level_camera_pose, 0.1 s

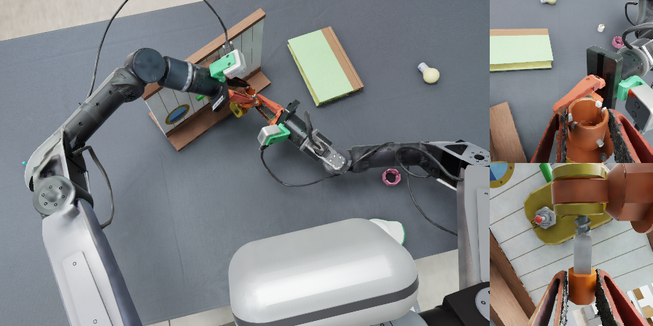R 40 864 391, -76 -2 65, 29 -90 31, 18. L 2 782 375, 82 57 5, 17 -16 -97, 29. Camera 1029, 0 96 27, 100 0 0
R510716348424498565529410531018 L500696344582557505517484403029

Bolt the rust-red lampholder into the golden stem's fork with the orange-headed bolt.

R509716347424498565529410531000 L500696344582557505517484403009
